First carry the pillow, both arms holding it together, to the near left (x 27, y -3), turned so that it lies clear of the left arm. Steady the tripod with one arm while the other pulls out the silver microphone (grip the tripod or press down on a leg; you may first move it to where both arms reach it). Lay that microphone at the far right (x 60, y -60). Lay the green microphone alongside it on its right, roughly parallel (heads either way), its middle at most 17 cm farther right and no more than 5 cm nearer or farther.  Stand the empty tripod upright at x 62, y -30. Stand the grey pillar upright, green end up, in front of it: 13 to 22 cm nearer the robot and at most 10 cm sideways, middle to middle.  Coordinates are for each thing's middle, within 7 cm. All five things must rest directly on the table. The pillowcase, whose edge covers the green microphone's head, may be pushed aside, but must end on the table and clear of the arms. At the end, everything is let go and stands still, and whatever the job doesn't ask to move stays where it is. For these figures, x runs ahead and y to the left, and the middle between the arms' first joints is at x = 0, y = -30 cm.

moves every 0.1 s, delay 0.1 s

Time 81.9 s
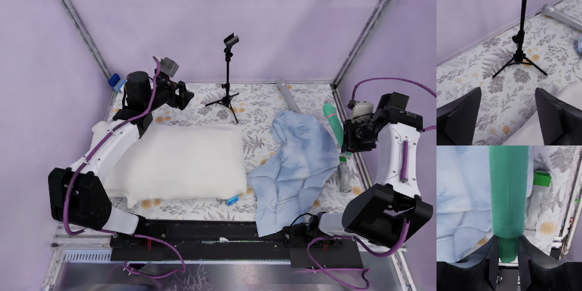C559 R607671349498591542600500505020 L468644394559521578580500439061

R507499562515493501490
R504499552513494501490
R504499553514493500490
R503498554514493500490
R505498562516492500490
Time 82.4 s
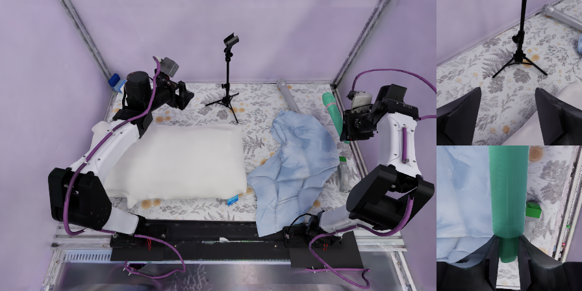C559 R610672364495587549600501508020 L468644394559521578580500439061

R503498553514492500490
R503499552513492500490
R502498554513492500490
R503498562515491500490
R501499551513492500490
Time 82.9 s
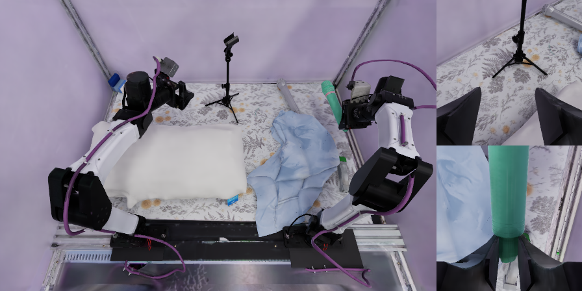C559 R613674379492583556599501513020 L468644394559521578580500439061

R499504549510492500490
R498505550509492500490
R498507557509492500490
R497514559507491500490
R495518556504492500490
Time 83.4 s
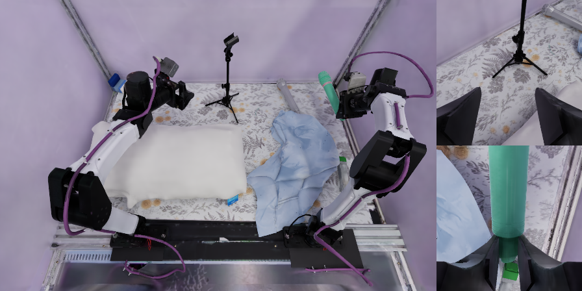C559 R615679394489581558598501518020 L468644394559521578580500439061

R495517555503492499490
R494518552502492499490
R493520548501492499490
R494522544499493499490
R491531537499494500490
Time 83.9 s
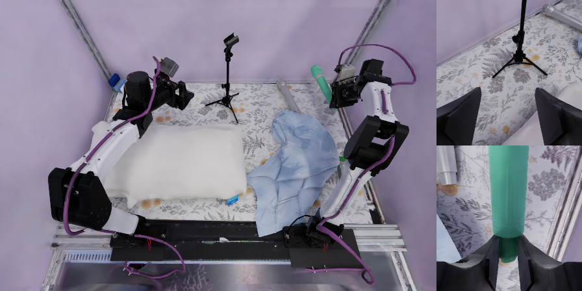C559 R616686413486581558597499524020 L468644394559521578580500439061

R488538531499496500490
R487532519499497500490
R490530515
R494528515504498499490
R497530515506499499490
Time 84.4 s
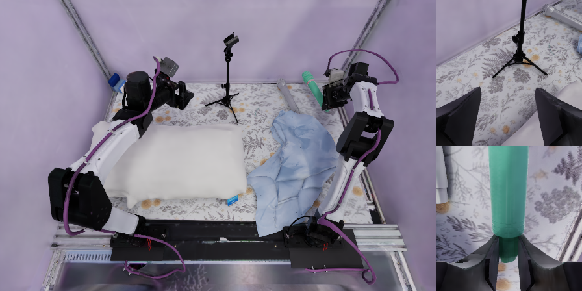C559 R614697418484583553596501527020 L468644394559521578580500439061

R496538512504499499490
R496535511504499500490
R496529512504499500490
R496523511504499500490
R495519510504499500490
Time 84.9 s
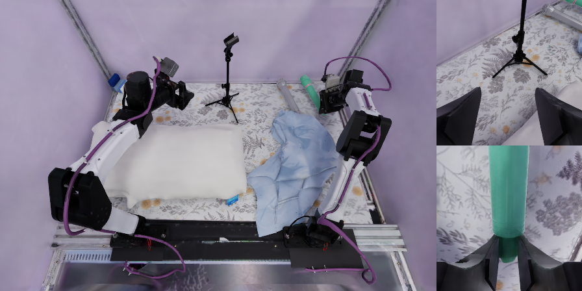C559 R614706419485583554596500527020 L468644394559521578580500439061

R495516508503499500532
R494514507503499500532
R494512506502499500529
R493513504
R493514503
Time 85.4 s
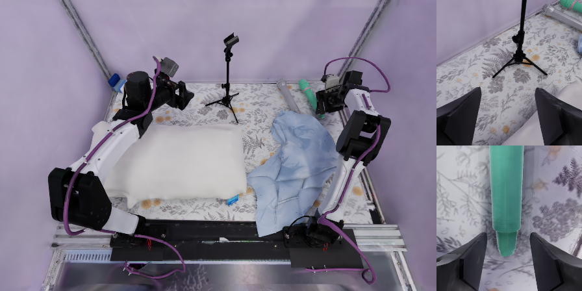C559 R615707420486581557596498527051 L468644394559521578580500439061

R493513502
R494511502
R495496501
R498482500
R502462491
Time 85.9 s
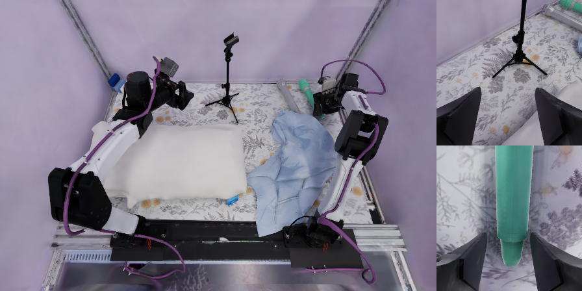C559 R613710421485581556596499528051 L468644394559521578580500439061

R505445483
R508433473499502500500
R508433478
R511427473502503498500
R515436466500506498507
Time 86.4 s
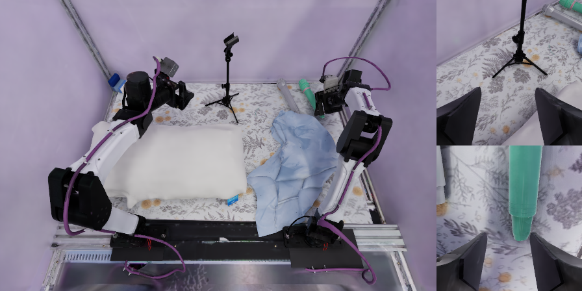C559 R612700415484583553596501528051 L468644394559521578580500439061

R517445456496508498507
R516454454494508498505
R515462448491509498500
R513468445489510498500
R512472444488511498500
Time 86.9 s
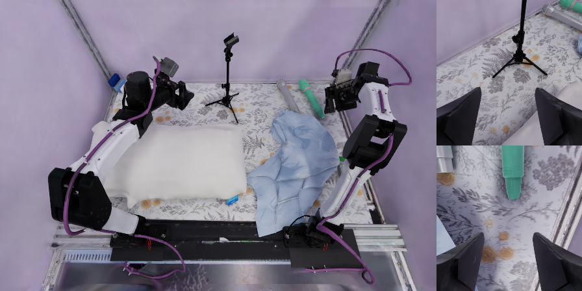C559 R616688403489586550598500521057 L468644394559521578580500439061

R512474442487512498500
R513475440487513498500
R512478444488512499500
R511485442487513499500
R510491441486513499500
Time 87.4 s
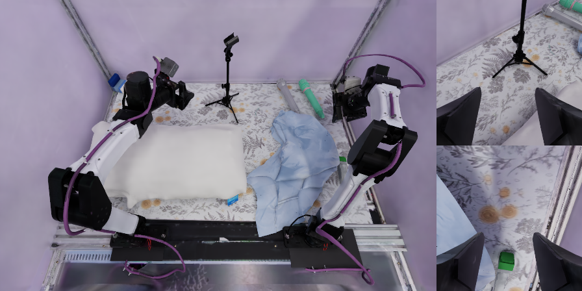C559 R620684388496592538599500510057 L468644394559521578580500439061

R508495445487512499500
R508498446486512500500
R508499449487512499500
R507500450487512499500
R505496460490510499500
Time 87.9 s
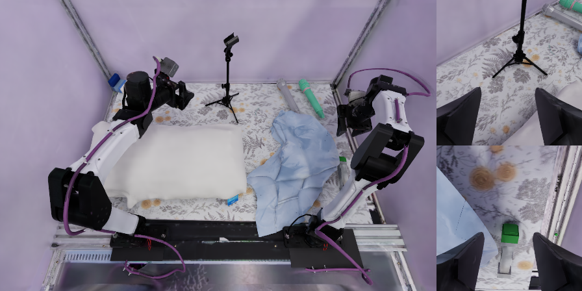C559 R622690372499597523600501499057 L468644394559521578580500439061

R505493465492508499500
R505491469493508499500
R504492468493507499500
R504491469493507499500
R504490472494506499500
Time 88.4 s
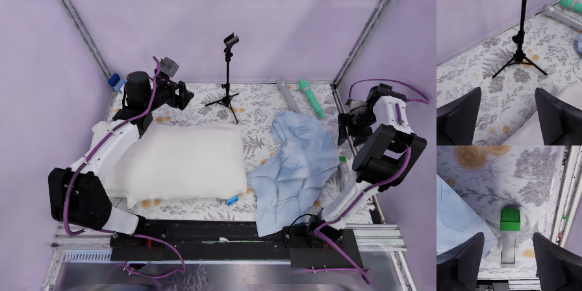C559 R622693365500599515600501493057 L468644394559521578580500439061

R503488474495506499500
R503488475495506499500
R503488475495506499500
R503488475495505499500
R503488477496505500500
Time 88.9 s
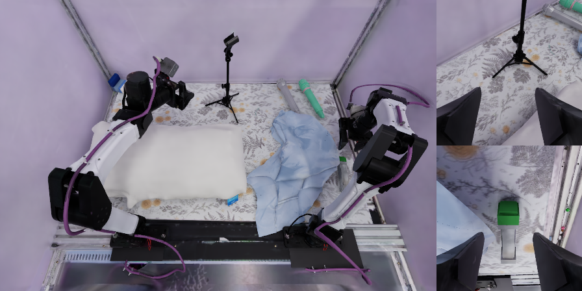C559 R623695362500599511599501489057 L468644394559521578580500439061

R502486479496504500500
R502485482497504499500
R501485483497503499500
R501485484498503499500
R500485484498503499500
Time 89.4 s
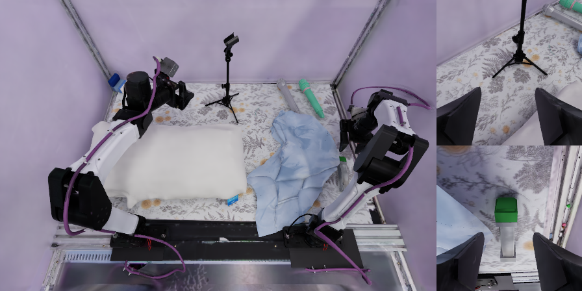C559 R624695360501600510599501488057 L468644394559521578580500439061

R500486486498503500500
R500491489
R500497494
hold
R500501502
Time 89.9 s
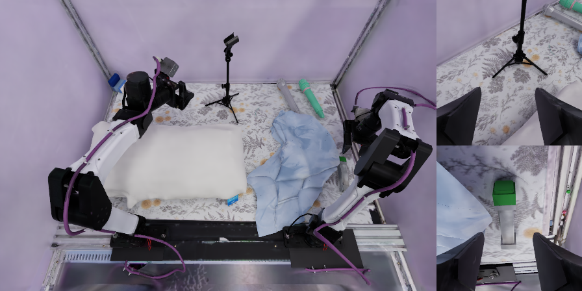C559 R624691355501600507599500485057 L468644394559521578580500439061

R501501503
R501501504
R501501504
R501501504
R501501504
R501501504
R501501504
R501501503
R501502503
R501502502
R501502502
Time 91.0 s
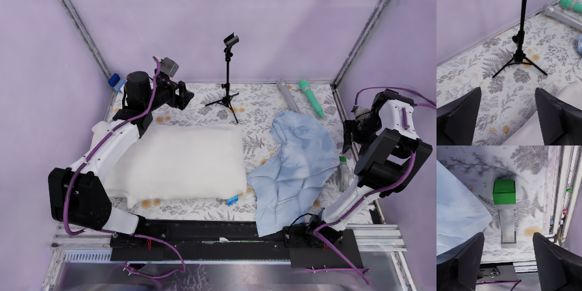C559 R624691356501600507599500485057 L468644394559521578580500439061

R500501502
hold
hold
hold
hold
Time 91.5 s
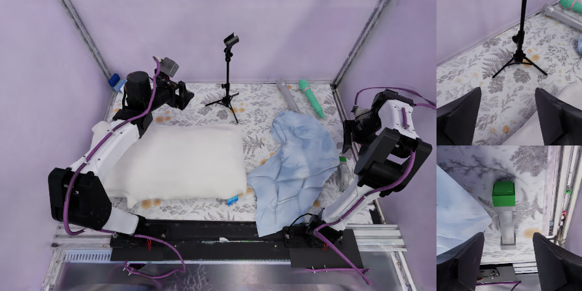C559 R624691356501600508599500485057 L468644394559521578580500439061

hold
R499503507497499500460
R498506514493498501460
R498509519490497501468
R493513518486497502494
R491519509481498503500
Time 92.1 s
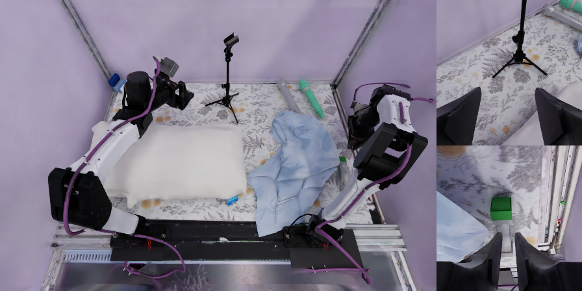C559 R625694365501600505599499487014 L468644394559521578580500439061

R493522502476499504500
R495528494480500503500
R495531487484500503500
R493526483489500502500
R494524485493500501500
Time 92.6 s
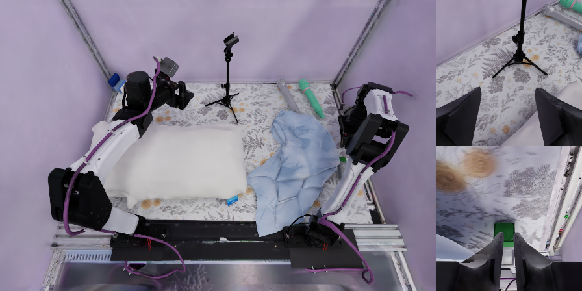C559 R625704369499599489599500488014 L468644394559521578580500439061

R495522487494500501540
R495519489495500500540
R489513492496500500540
R481509493496499500524
R478507492496499501519
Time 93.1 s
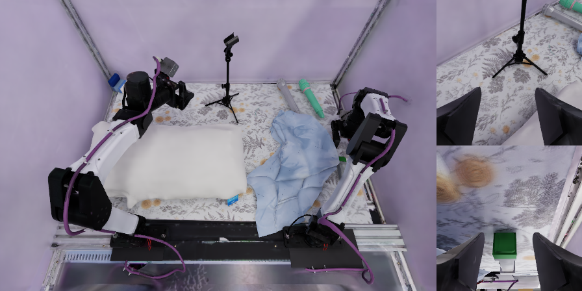C559 R625709367500599488599498487068 L468644394559521578580500439061

R475504493496499502508
R478501492497500502500
R479498490497501503500
R486498485497501503496
R493498480497500504500
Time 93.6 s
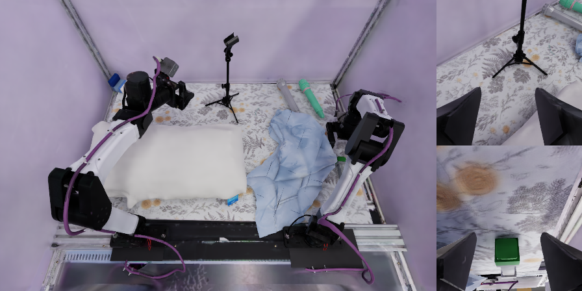C559 R624711367503599487599496488074 L468644394559521578580500439061

R495498474497500504486
R497498470497500504489
R496497468496499504493
R495497470496498504495
R493497474497498504500
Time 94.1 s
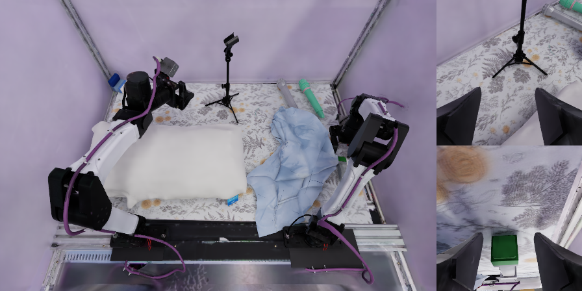C559 R624712361501599486599497486059 L468644394559521578580500439061

R493496479498498503500
R494494483
R495493485
R494494483499498502500
R492494480498498503500
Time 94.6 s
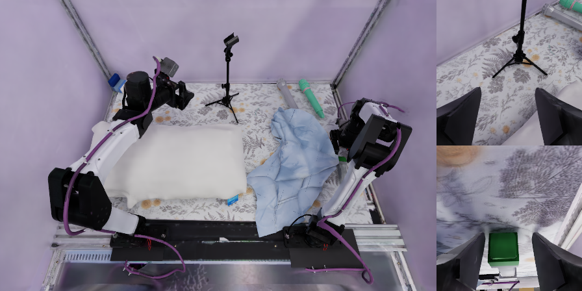C559 R624713359501599486599497487055 L468644394559521578580500439061

R492494480498498503500
R492494480497498504500
R491494480495498504500
R490495480495498505500
R490495481495498505500
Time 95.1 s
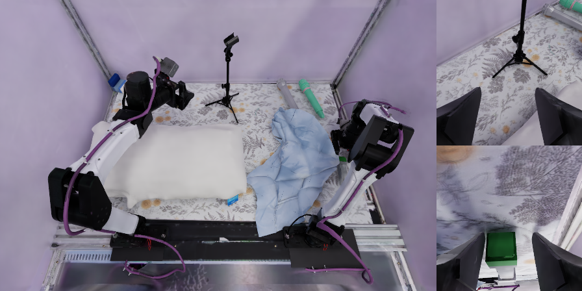C559 R625713359503599489599496486055 L468644394559521578580500439061

R490495481495498504500
R490495481494498504500
R490496482494498505500
R490498483493498505500
R490500484493499505500
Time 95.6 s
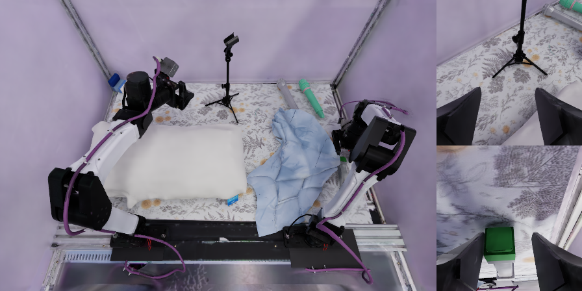C559 R625712358503600491599496487055 L468644394559521578580500439061

R490500485493499505500
R489500485493499505500
R489500486493500505500
R489500486493500505500
R490500485493500505500
R490500486493500504500
R490500486493500504500
R490500486493500504500
R491500485493500504500
R491500485493500504500
R493499486493502504490
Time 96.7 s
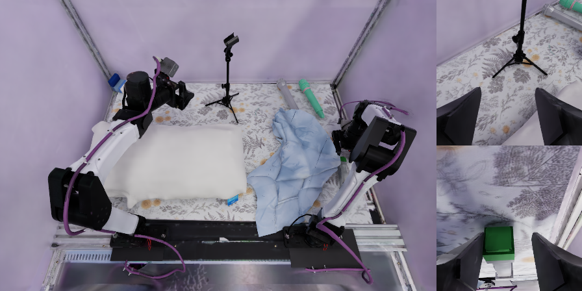C559 R625712357503600491599496488055 L468644394559521578580500439061

R496497488493503504490
R499496489494504504493
R500497492494504503500
R499498490495503503500
R498499489495503502500
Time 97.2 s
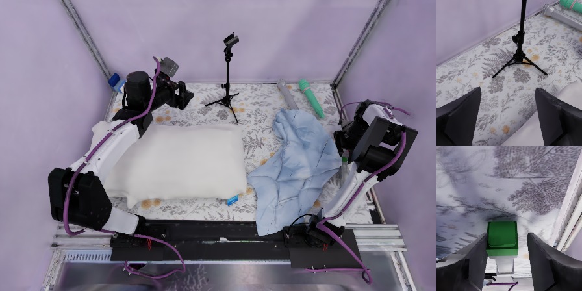C559 R625711356501599489599498487044 L468644394559521578580500439061

R498501491495502502500
R498502491495502502500
R498502491495502501500
R498502491495502501500
R498502491495502501500
R498502491495502501500
R498502491495502501500
R498502491495502501500
R498502492496502501500
R498502492496501501500
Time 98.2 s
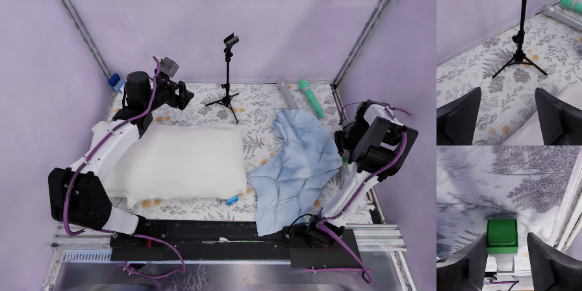C559 R625711355500599488599498486044 L468644394559521578580500439061

R498502493496501502500
R497502494496500502500
R497502494497500502500
R497502495497500501500
R497502495497500501500
R497502494496500501500
R497502495497500501500
R497502495497500501500
R497502495497500501500
R497502495497500501500
R497502495497500501500
R497502495497500501460
R497502495497500501460
R499503497498500501469
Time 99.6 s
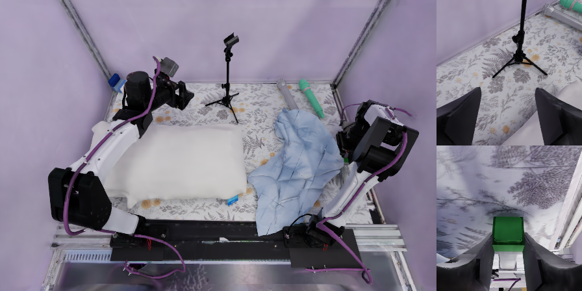C559 R624710354498599487599500485031 L468644394559521578580500439061

R500503499498500500470
R500503499499500500470
R500503499
R500503499
R506500499
R512496498
R517487498
R521478499
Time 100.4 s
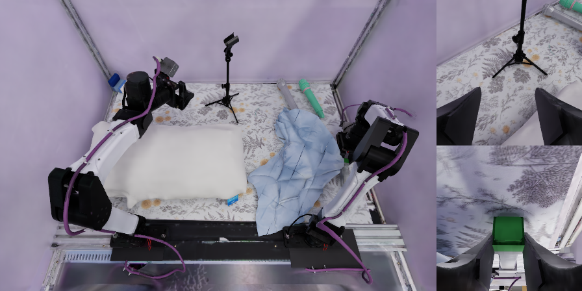C559 R625710353497599484599501484031 L468644394559521578580500439061

R519460504507499497490
R516446511515498495490
R511435524526498492490
R511422541538498487490
R513434545537498486490
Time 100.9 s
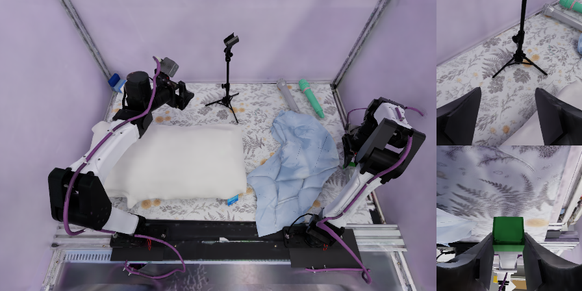C559 R624697346492598481598505483032 L468644394559521578580500439061

R516454542531498488490
R518475539524498490490
R519486538520498491490
R520487539520498490490
R520487538520498490490
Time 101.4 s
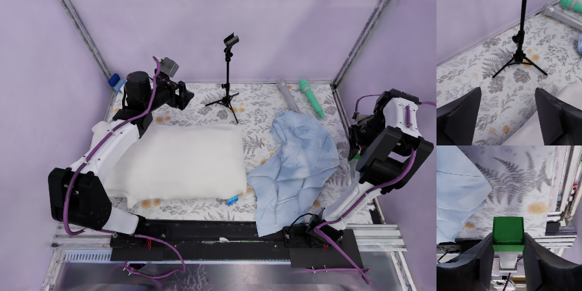C559 R623689347494599492598505483032 L468644394559521578580500439061

R520488537519499490490
R519490534517499490490
R516492529515500491490
R513494523512500493490
R511496517509500495490
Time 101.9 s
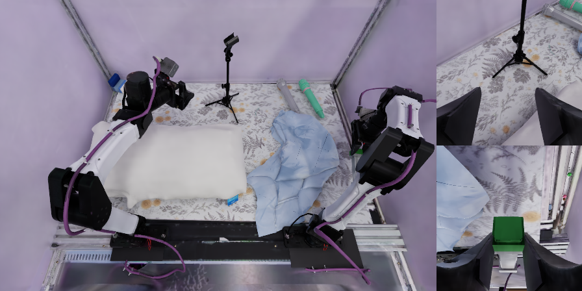C559 R625686353498600502599502485031 L468644394559521578580500439061

R509499513506500496490
R506501509504500497490
R503502505
R502502502
R500502499
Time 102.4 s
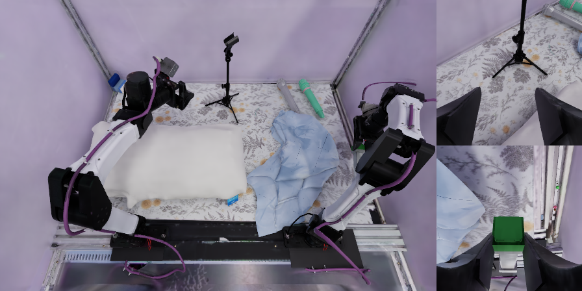C559 R628685357502600509599499485031 L468644394559521578580500439061

R499502497
R499501497
R499502496
R499502497
R499502497
R498501497
R498502497
R498501497
R484491504505496501490
R470481511512492502490
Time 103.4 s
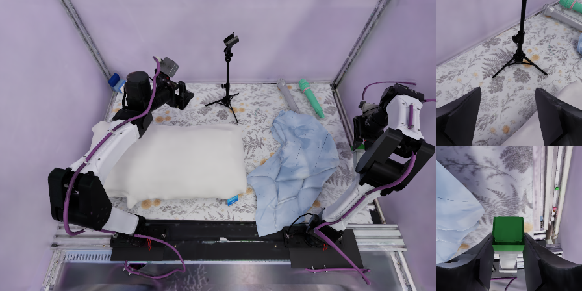C559 R627685357502600509599499485031 L468644394559521578580500439061

R458471518519488502490
R451466526524485502490
R451466530525484502490
R453470531525484503490
R453473532524483503490
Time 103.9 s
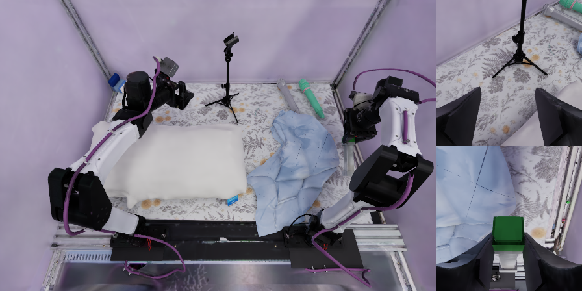C559 R610672361499595532600501501031 L468644394559521578580500439061

R453473533524483504490
R452471534525483503490
R452468535526483503490
R453472534525484504490
R454475533524485505490
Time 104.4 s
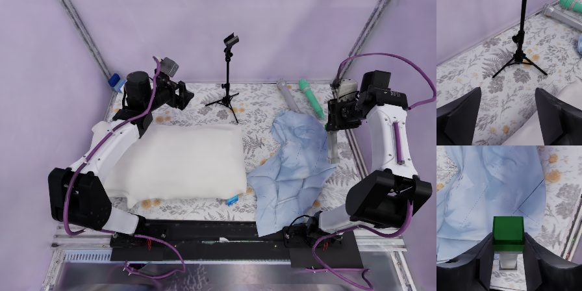C559 R592661368488583555598500522031 L468644394559521578580500439061

R463482530519489505490
R462488529518489508490
R459491529518489509490
R460493527516489510490
R455490528518488510490
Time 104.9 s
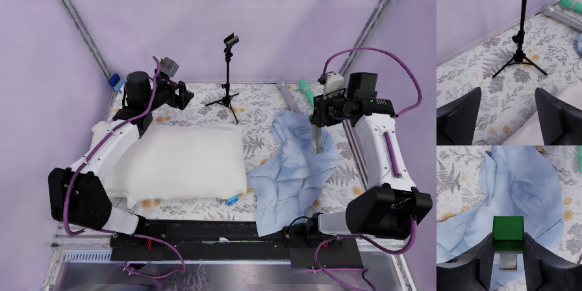C559 R578660373475572565594501535031 L468644394559521578580500439061

R454487530520488511490
R457488528518489511490
R454487528519488511490
R453485529520487512490
R455486526519488511490
